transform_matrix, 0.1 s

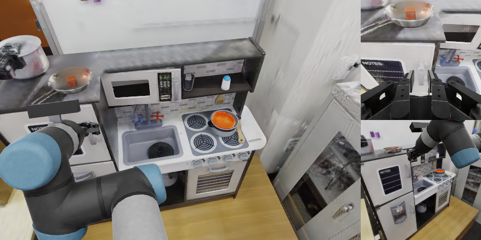R 623 158 355, 80 -2 -60, -3 -100 0, 24. Camera 160 -1 815, 67 -17 -72, -24 -97 1
matrix: 0.601 -0.032 0.799 0.623 -0.022 -0.999 -0.024 0.158 0.799 -0.003 -0.601 0.355; gripper: 0.024

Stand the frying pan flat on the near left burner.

matrix: 0.643 -0.132 0.755 0.638 -0.158 -0.987 -0.037 0.153 0.749 -0.096 -0.655 0.432
